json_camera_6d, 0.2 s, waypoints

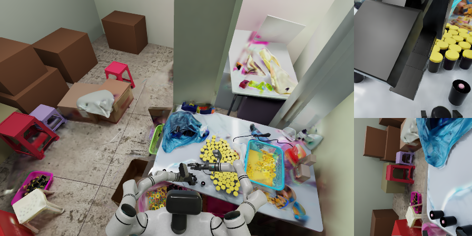R 99 341 1220, -87 12 47, 45 57 69, 49. L 130 458 1300, 73 30 61, 21 76 -62, 45. Camera 1328, 3 -63 -78
{"right": {"position": [0.099, 0.341, 1.220], "rotation": [0.188, -0.813, 0.552, 0.446, 0.571, 0.689], "gripper": 0.049}, "left": {"position": [0.130, 0.458, 1.300], "rotation": [0.648, -0.577, -0.497, 0.206, 0.761, -0.616], "gripper": 0.045}}

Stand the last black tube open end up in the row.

{"right": {"position": [0.099, 0.341, 1.220], "rotation": [0.187, -0.813, 0.551, 0.446, 0.570, 0.690], "gripper": 0.051}, "left": {"position": [0.130, 0.456, 1.299], "rotation": [0.652, -0.574, -0.496, 0.207, 0.764, -0.612], "gripper": 0.000}}
